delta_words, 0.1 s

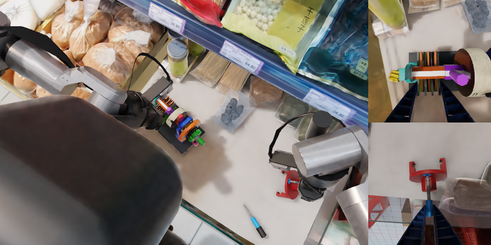R 342 778 95, 23 97 -10, 41 0 91, 11. L -81 804 310, 35 88 34, 70 0 -72, 36. Camera 886, 0 94 33, 100 0 0

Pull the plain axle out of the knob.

R right 1 up 2 away 2 tipaway 0 close 11 L right 2 away 3 close 36
